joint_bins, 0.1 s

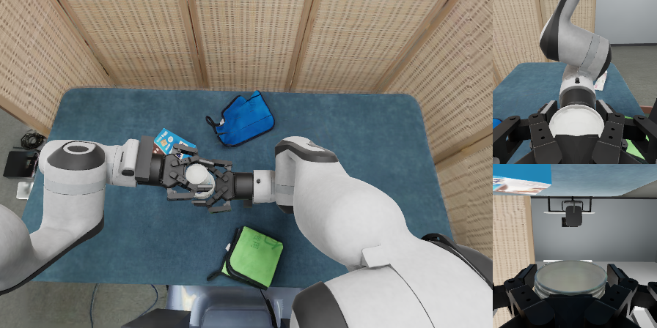R joints 24 30 -8 -128 104 92 -23, 447 136 173, -7 100 -1, -100 -7 0, 85. L joints 1 1 8 -142 -75 102 98, 451 95 256, 7 -95 -32, -100 -7 0, 50. Camera 251 -3 873, 36 1 -93, 8 -100 2

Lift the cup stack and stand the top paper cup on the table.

128 128 128 128 128 128 128 255 128 128 128 128 128 128 128 150
